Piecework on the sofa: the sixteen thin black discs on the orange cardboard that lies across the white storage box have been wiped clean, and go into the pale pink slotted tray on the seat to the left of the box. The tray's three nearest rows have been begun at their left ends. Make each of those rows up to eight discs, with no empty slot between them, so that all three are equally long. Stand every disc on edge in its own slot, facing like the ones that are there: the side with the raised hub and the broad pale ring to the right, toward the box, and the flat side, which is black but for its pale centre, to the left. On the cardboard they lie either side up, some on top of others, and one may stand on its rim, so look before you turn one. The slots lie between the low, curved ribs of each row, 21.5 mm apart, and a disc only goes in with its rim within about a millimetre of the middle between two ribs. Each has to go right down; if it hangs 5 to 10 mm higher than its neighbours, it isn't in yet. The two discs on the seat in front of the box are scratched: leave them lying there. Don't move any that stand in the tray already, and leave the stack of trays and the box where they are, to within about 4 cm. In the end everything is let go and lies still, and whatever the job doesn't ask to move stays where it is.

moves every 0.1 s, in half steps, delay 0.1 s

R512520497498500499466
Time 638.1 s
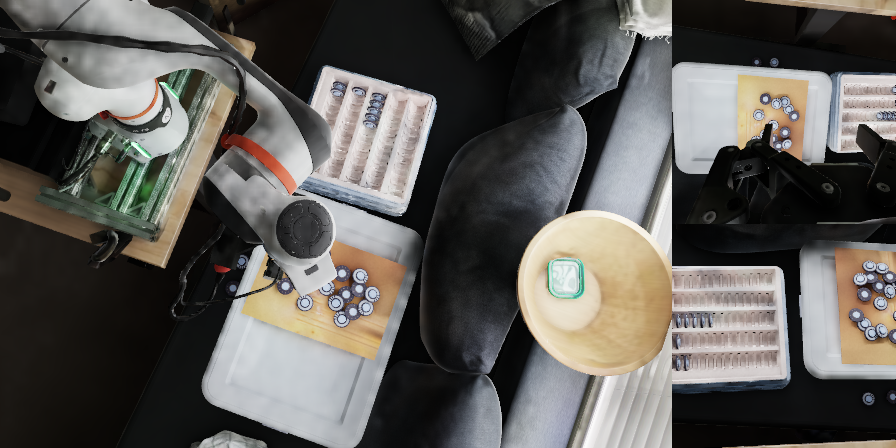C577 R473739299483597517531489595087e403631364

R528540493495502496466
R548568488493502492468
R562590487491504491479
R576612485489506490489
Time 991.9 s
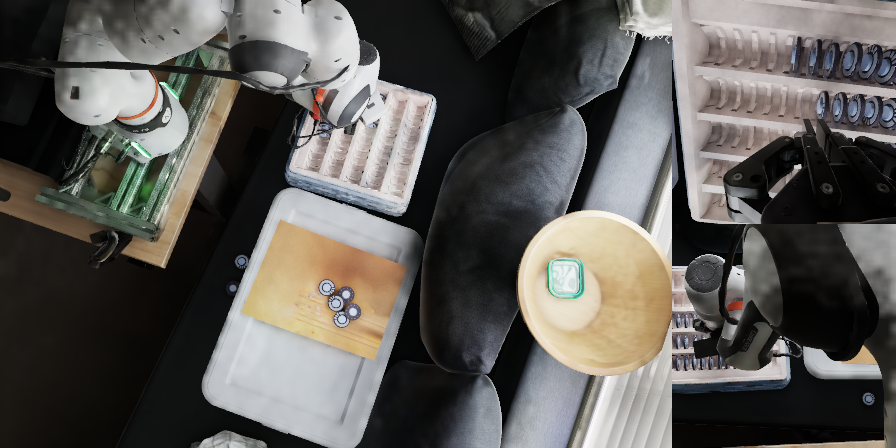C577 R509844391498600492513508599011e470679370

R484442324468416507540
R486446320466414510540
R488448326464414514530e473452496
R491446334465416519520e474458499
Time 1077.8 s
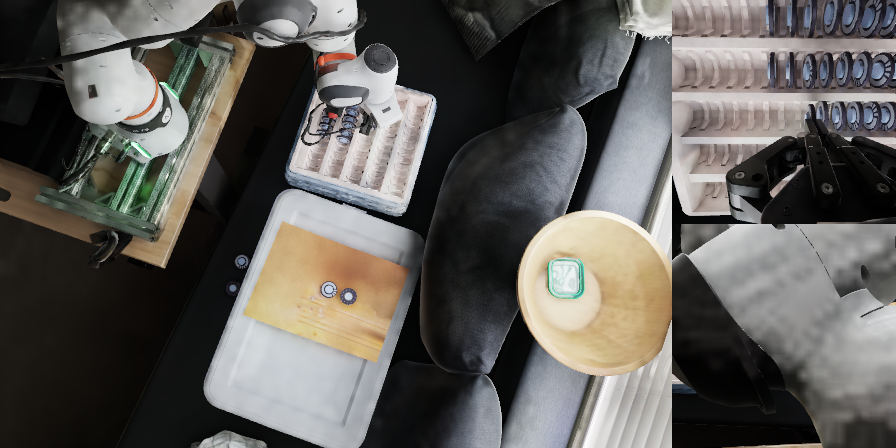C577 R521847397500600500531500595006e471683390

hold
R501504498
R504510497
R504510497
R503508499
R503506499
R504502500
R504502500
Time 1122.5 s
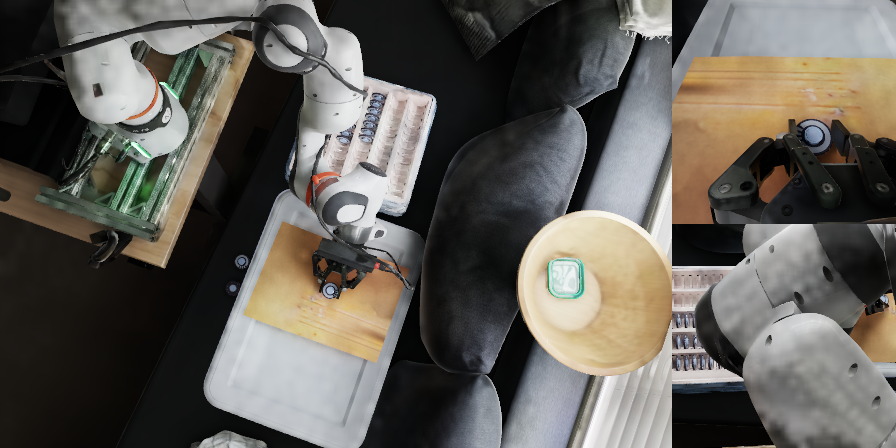C577 R493842283471564429406495534041e477707385

R496504503501500498460
R496504503
R496504503
R496504503
R496504503
R496488505504500497490
R495474506508500497490
R493454510517500493490
R493434514527500491490
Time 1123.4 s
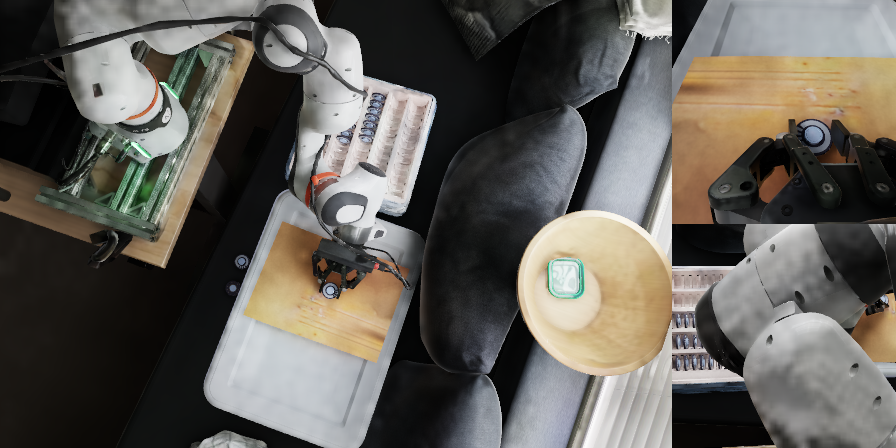C577 R493842283472566430406496534041e477706384

R489428523542500487490
R484426534556500485490
R479442552574502480490
R480456566585500476490
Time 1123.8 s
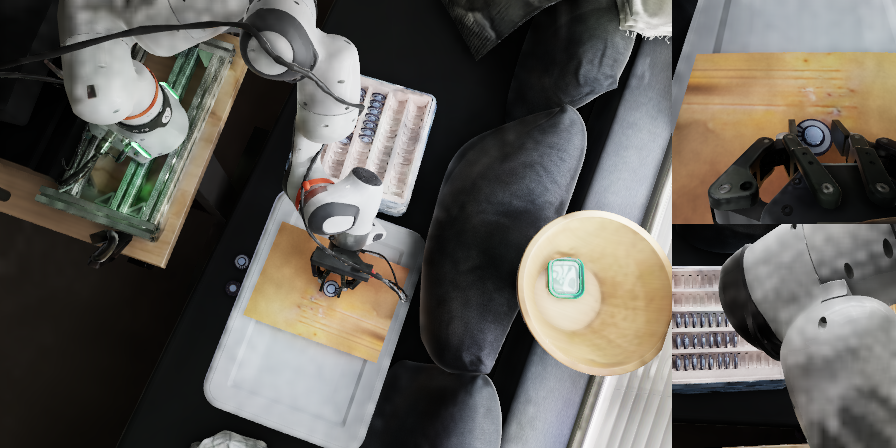C577 R493838284477579443406497534041e474694373

R481464567583500475490
R491458551564496477490
R491462551559494479490
R491470551545492484490
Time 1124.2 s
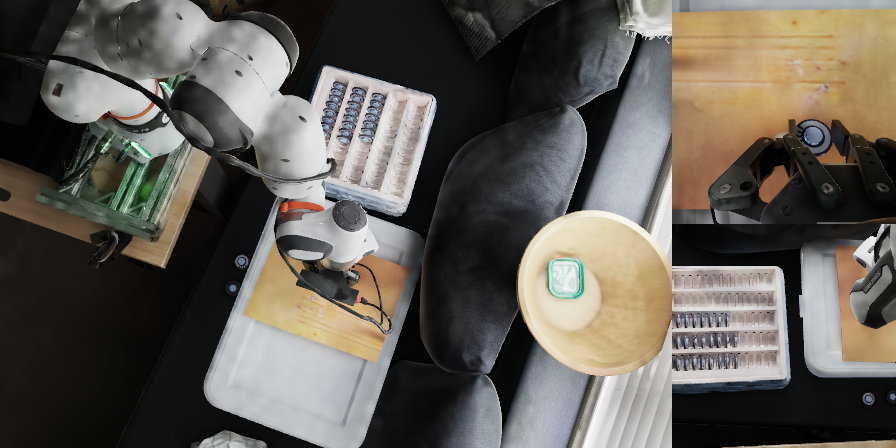C577 R492836289487597478407496536041e460676341

R486482566551492487490
R483486558542492491490
R482486565553492487490
R478486569563492484490
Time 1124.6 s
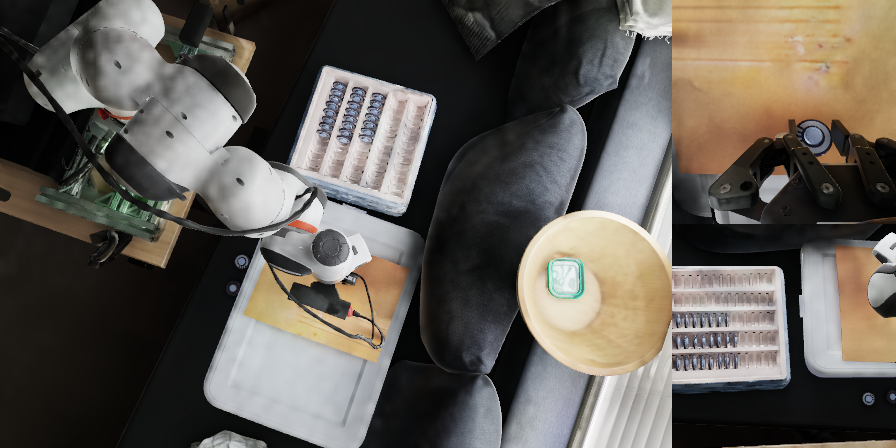C577 R492834293498600500407498536041e443672322

R479490576577492477490
R480496575582492473490
R487504574584492469490
R499520571573492473490
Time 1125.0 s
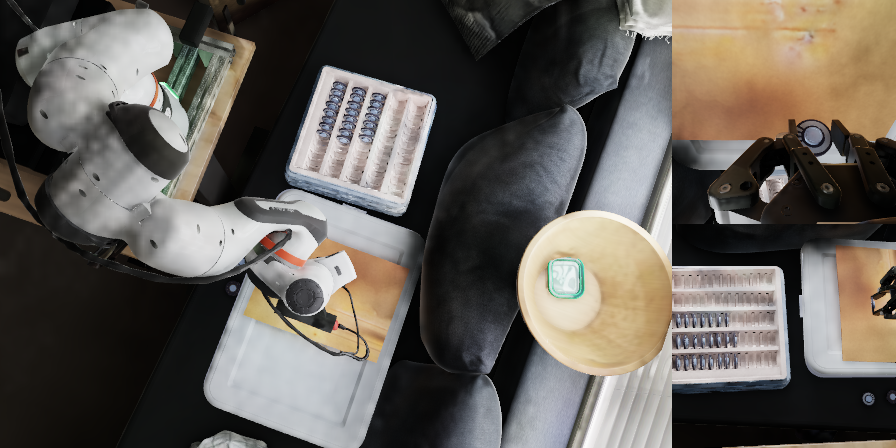C577 R487830300510592539407495535041e419678305

R513532570563492475490
R520542565544492483490
R523546560529490490490
R520538552516488494490
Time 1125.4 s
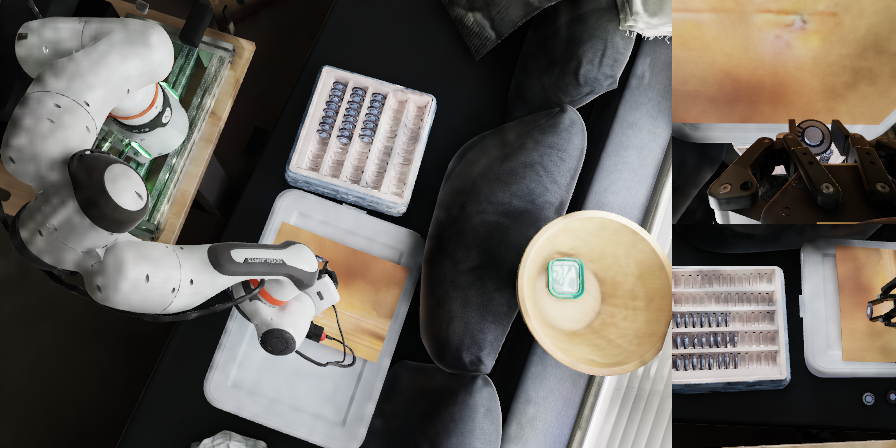C577 R487833303519580557407496536041e406689297

R514528544507488499490
R507516541504488500490
R502508538504486502490
R500506538504486502490
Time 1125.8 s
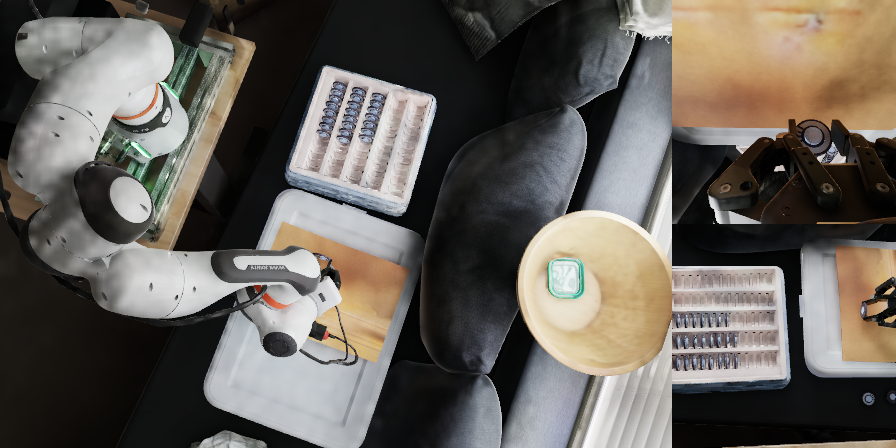C577 R489837304521578560407497536041e406694296

R498506537504486502490
R497506539504486502490
R497506539504486502490
R496506536504488502490
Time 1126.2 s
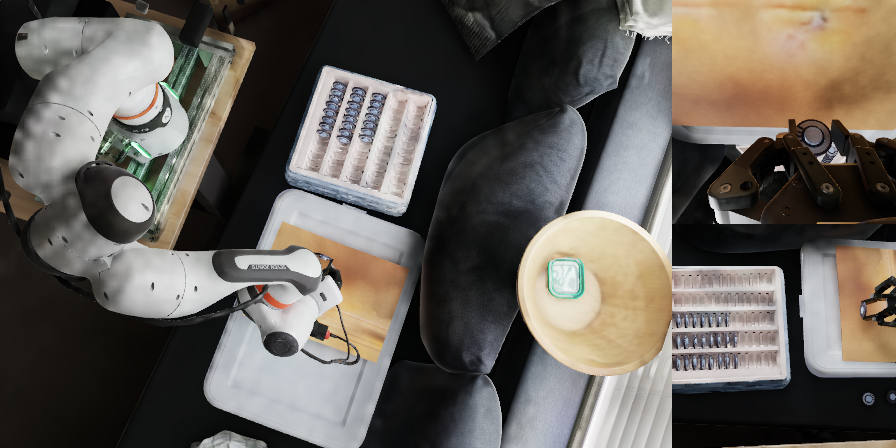C577 R490837305520577560406498535041e407695296

R492506525503492504490
R489504513
R489502504
R492498498
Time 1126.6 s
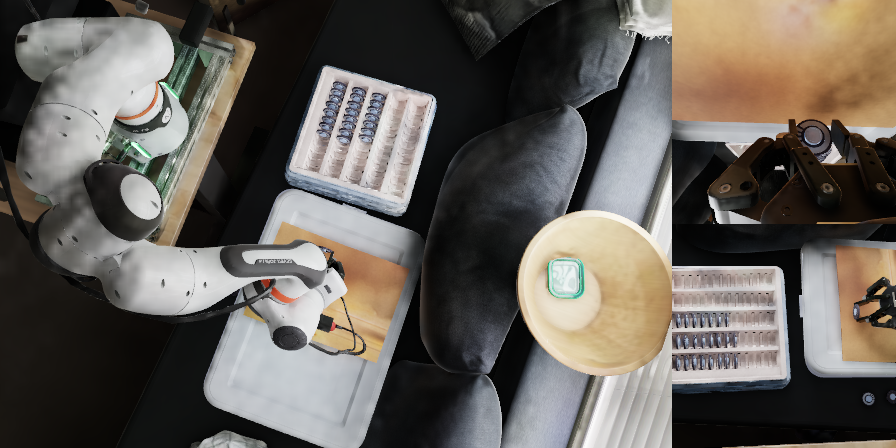C577 R490838309517577562405496530041e409695296

R495496497
R497494496
R499494497
R499494497
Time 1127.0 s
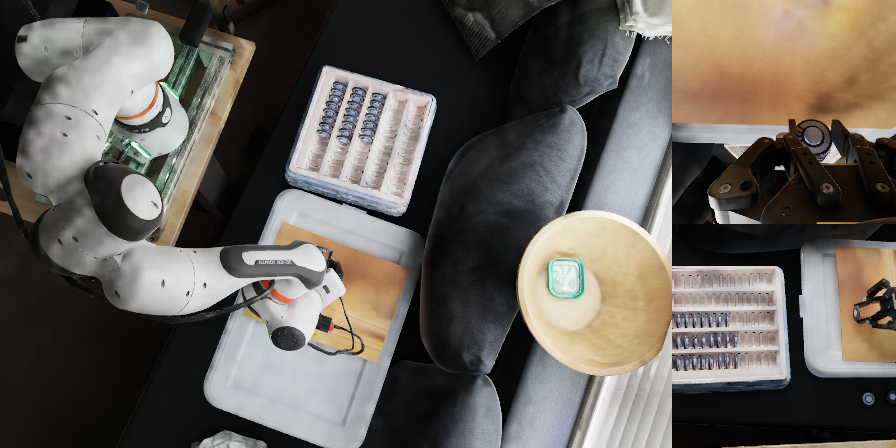C577 R489838309517577562405496531041e409695296

R499494497
R498496499
R497496501
hold
hold
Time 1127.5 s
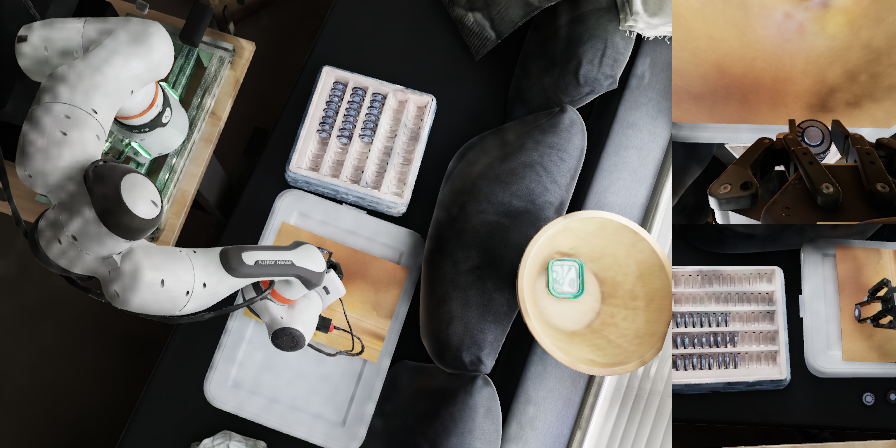C577 R489838309516577562405496531041e409694296

hold
R499504502
R502508501
R503512499
R504516497
R504520497
R506524496
R508524497
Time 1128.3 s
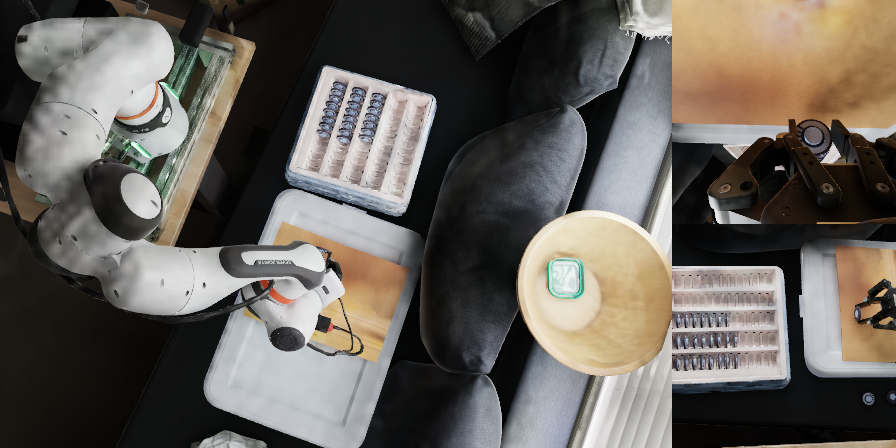C577 R488838309516577562405495531041e409694296

R510522498
R512520499
R512520497
R512520497499500497514
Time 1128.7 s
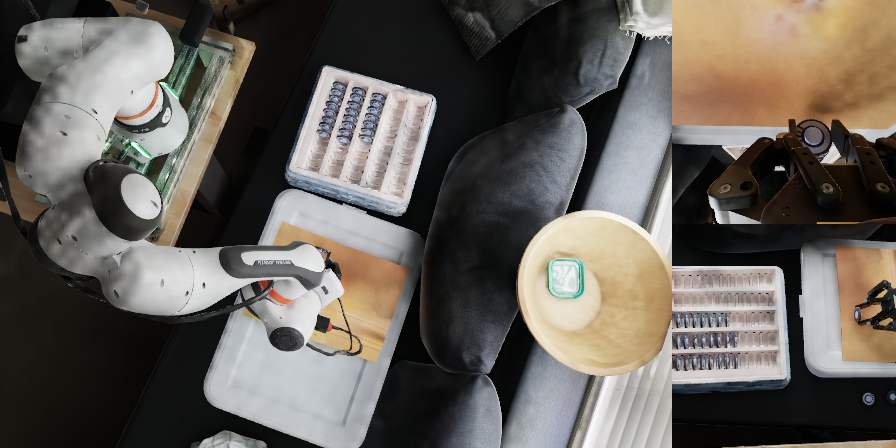C577 R488838309516577562405495531041e409695296

R512520497499500497514
R511518496499500497514
R509516495499500497508
R507512495
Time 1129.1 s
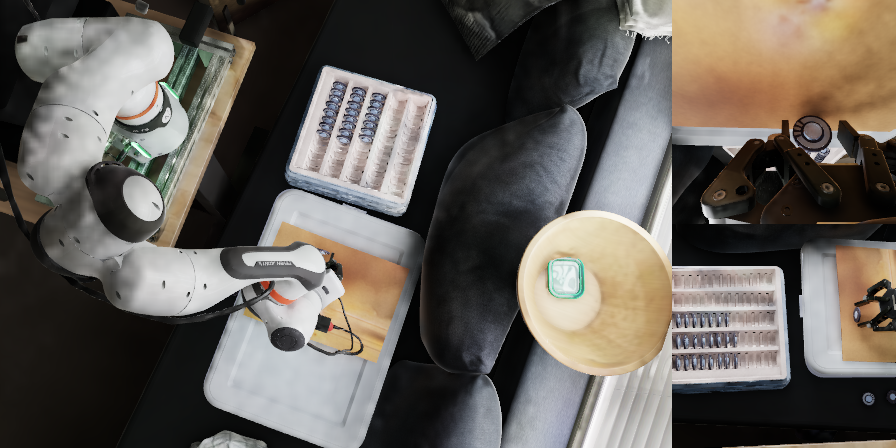C577 R489840309517576562405496531055e410696296

R504506495
R502502496
hold
hold
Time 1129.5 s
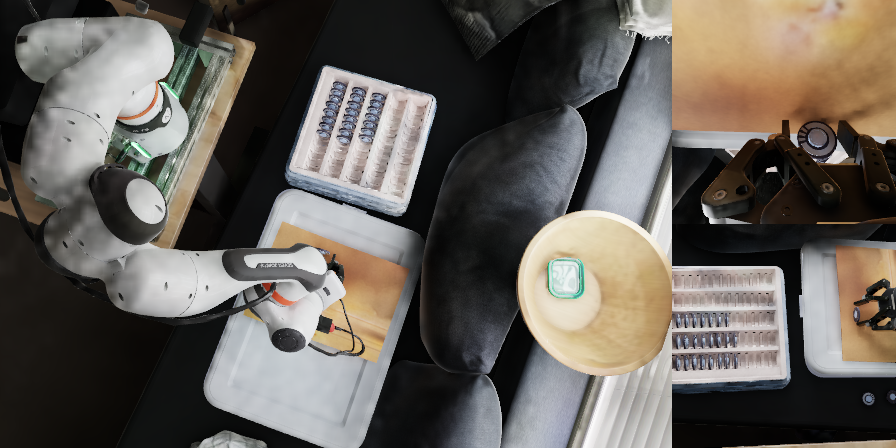C577 R490841308517576562405497531055e410697296

hold
R497498501
R496478498
R495460497
R492430494499500502500
R491404496
R487394500498510513500
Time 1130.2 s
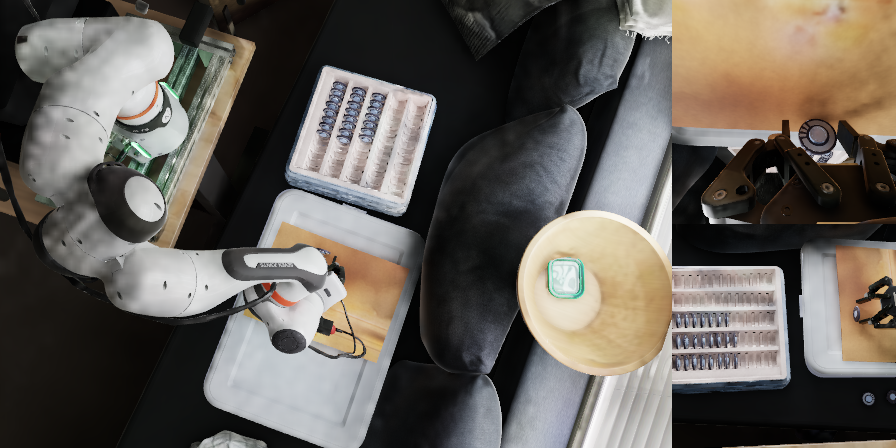C577 R490838307518577561405498530055e410695296

R483396507499520521500
R482420514495538538500
R486444520489550550500
R490468522482562560500
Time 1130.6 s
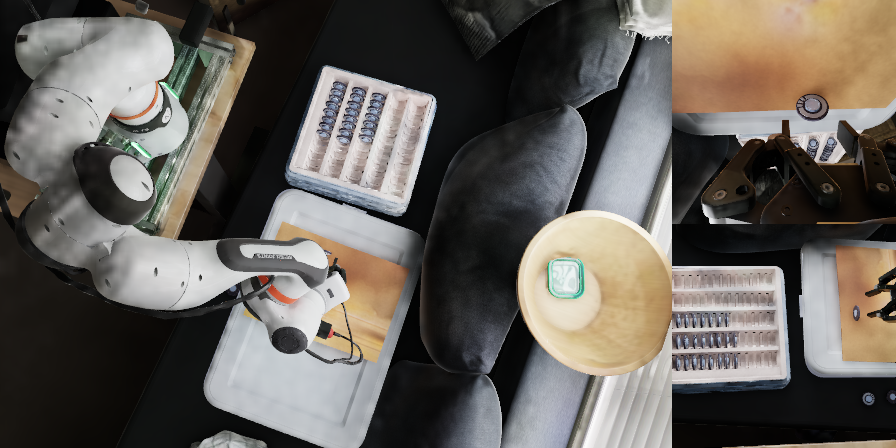C577 R491827305516581556410488543055e412683301

R492484521478570565500
R493488519474574563500
R491484514471576561500
R489482508469578556500
